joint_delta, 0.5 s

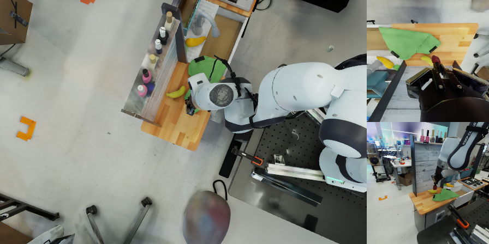R joints -11 46 7 -117 -38 177 29, 621 15 161, 27 3 -96, -6 100 1, 14. Camera 584 162 1259, 2 -5 -100, -91 -42 0

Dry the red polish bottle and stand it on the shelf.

R353336739468590310312486
